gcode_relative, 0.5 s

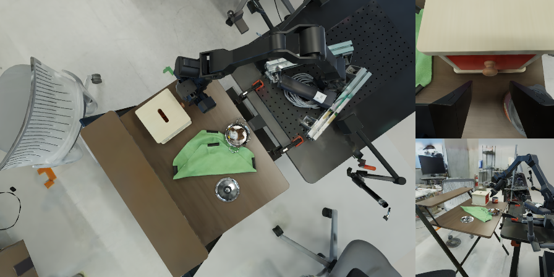R 472 -214 87, 57 7 -82, 8 -100 -3, 43. Camera 505 -14 985, -2 -4 -100, -85 53 0

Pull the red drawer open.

G91 G1 X19.9 Y2.1 Z-28.9 A-0.1 B-0.2 C0.0 S42.4
